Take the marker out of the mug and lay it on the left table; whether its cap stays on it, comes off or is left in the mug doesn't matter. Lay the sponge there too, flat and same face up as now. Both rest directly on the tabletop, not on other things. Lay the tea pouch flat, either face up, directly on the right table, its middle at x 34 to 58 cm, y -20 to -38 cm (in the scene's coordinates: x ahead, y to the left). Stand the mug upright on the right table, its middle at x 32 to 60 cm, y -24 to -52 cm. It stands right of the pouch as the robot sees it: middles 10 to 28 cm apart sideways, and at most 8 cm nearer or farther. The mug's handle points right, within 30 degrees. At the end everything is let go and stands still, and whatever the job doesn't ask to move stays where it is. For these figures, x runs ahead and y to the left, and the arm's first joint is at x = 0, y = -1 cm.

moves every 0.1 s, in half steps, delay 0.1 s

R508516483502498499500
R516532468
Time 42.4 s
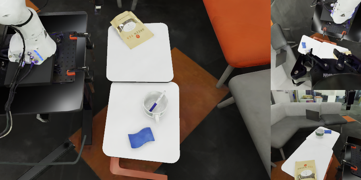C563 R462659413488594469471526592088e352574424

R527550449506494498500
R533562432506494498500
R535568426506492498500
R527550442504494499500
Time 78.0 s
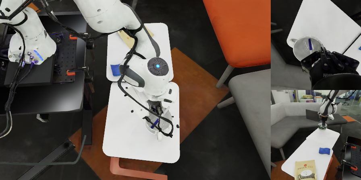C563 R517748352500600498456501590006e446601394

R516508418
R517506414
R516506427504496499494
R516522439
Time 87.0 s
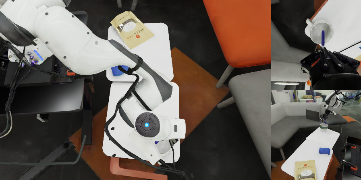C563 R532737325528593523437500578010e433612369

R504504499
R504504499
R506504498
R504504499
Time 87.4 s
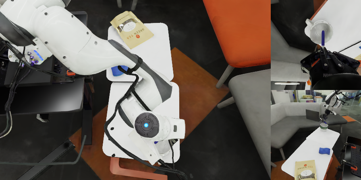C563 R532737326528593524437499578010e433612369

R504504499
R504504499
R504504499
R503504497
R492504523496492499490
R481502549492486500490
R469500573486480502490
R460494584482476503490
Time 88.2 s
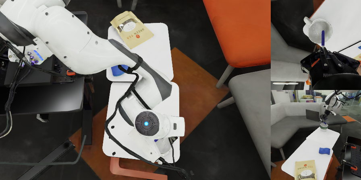C563 R531738329528593525435499576010e433611369

R449488590478474504490
R454482565480478504490
R450482564478478504490
R446484567478476504490
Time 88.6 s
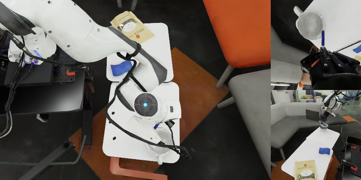C563 R528739342524594523427502569010e432605373

R443488577476474505490
R454488563480478504490
R454488565480478502490
R452488566480476502490
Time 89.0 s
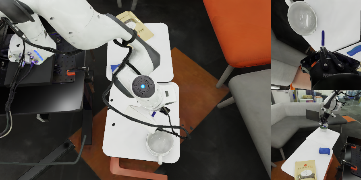C563 R523739353520596519421505561010e432599378

R448492573478474502490
R457490560480478502490
R457490562480478502490
R455490563478478502490
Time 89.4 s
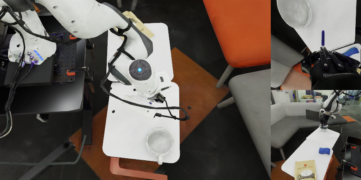C563 R518740364517597516414507551010e432594383

R451494568478476502490
R459492553480482502490
R458490558479482500490
R459490560479480500490
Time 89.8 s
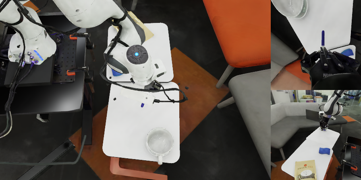C563 R512742375514598511409509540010e433591390

R455492569477478500490
R464490556482484501490
R465488560481482499490
R464488562481482499490
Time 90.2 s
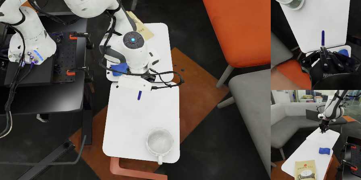C563 R507744385512599506405510531010e435589396

R460490570481478499490
R469488559485484498490
R470488563485482498490
R469488565484480496490
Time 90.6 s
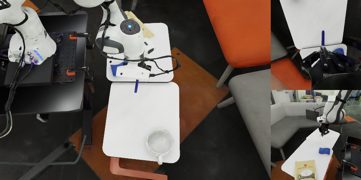C563 R502746396509600500402509519010e437587406

R465490574482478497490
R472488562486484496490
R472488568487482498490
R470488571487480498490
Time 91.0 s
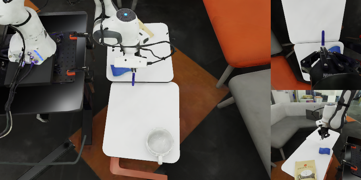C563 R497747406508599494401509508010e439586418

R468490576484478496490
R475488565488482495490
R474492570488482495490
R473494572489480497490
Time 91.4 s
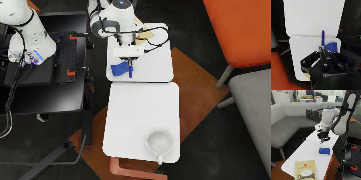C563 R493748415508599488400508499010e439585429

R468498578487478498490
R477500565491482496490
R476504569489482497490
R476508569489480497490
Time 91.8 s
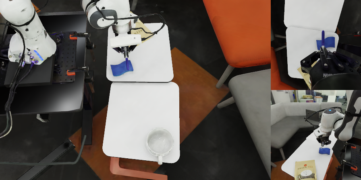C563 R487748428508598483401506487010e435585444

R474510576487478498490
R478508562489482497490
R477508565489482497490
R477508565487480499490
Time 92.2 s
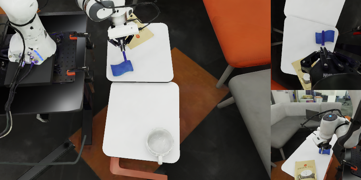C563 R482749439509597478403504476010e431587456

R473508574485478500490
R478506560487484499490
R482520559489486499490
R485534558489486499490
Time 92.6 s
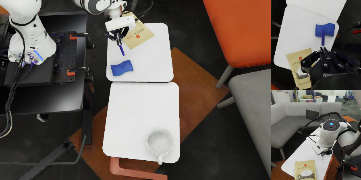C563 R477751449511596474406502466010e426589465

R488546560489486499490
R495540547489490499490
R500550537493494498490
R505552526
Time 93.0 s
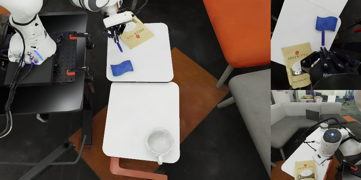C563 R474755456512595472408500460010e423592472

R507554519
R511552518
R513542517
R515538516
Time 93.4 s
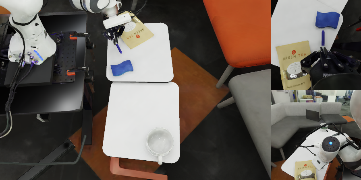C563 R472762458512594469409498459010e424599478

R515532515
R515530515503502497490
R513528515503502497490
R513526515505502496490
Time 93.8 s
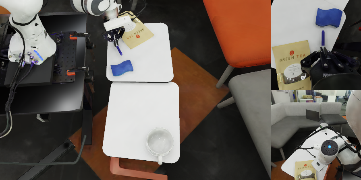C563 R472766458512594468409497459010e426602481

R513522515505502495490
R512520513505502495490
R512518513505502495490
R511514516505502496490
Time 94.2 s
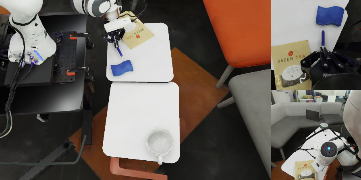C563 R473769458512594468409498459010e427605482

R511512516
R511508516
R510506514505502496490
R510506514505502496516
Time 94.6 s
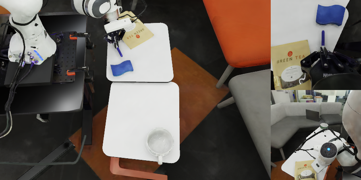C563 R473770458512594468409498459010e428606482

R510506514505500496516
R510506512503500497516
R506504507501500498508
R503502503
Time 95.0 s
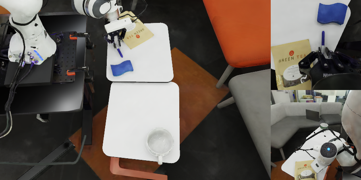C563 R474770460513594470409499459026e428607482

hold
hold
hold
hold
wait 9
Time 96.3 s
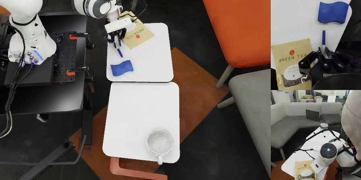C563 R474771460513594470409500459026e428607482

R499472498
R499446498
R499406517505496503500
R491372536510492507500
R484378561514490513540
R482394574515488515540
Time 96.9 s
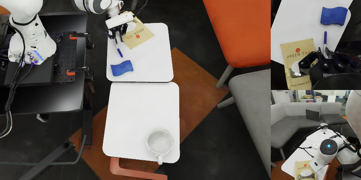C563 R476762464515595472410502457027e425600479

R479420579515488516540
R480450583515488515540
R485470585513488515539
R492482590512486513530
